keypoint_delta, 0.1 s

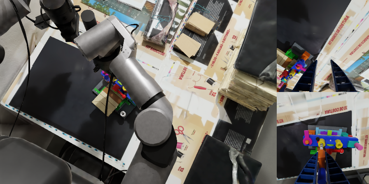R -100 784 242, 0 100 -1, 81 0 -59, 17. L -240 783 395, 6 100 -7, -6 7 100, 32. Camera 971, 0 98 22, 100 0 0

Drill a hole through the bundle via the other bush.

R507466494511500494490501510 L500500500500500496500500505
